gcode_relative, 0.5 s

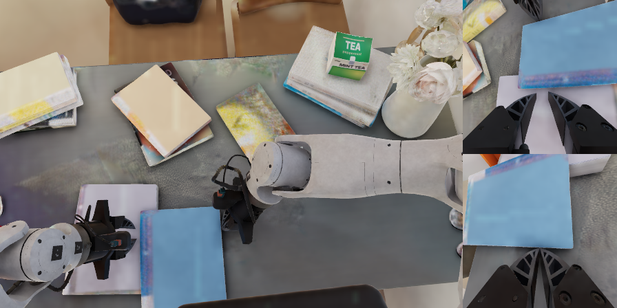R 234 20 16, -25 46 -85, 96 4 -26, 0. L 229 230 54, 21 -38 -90, -97 4 -24, 31. Camera 96 25 881, 34 -3 -94, -9 -100 0

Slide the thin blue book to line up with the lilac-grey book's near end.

T2 G91 G1 X0.0 Y0.0 Z0.0 A0.0 B0.0 C0.0 S45.3
